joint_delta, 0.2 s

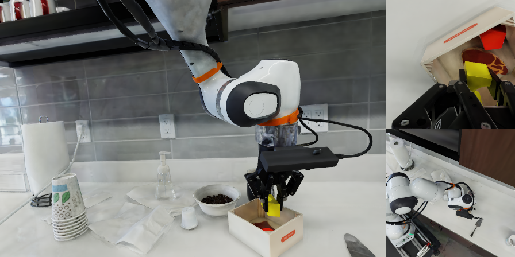R joints -13 17 -14 -131 24 150 -76, 496 -242 88, 14 7 -99, -49 87 0, 28. Camera -15 -303 346, 88 46 -11, 45 -89 -7

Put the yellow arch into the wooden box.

R483543522525542516464472
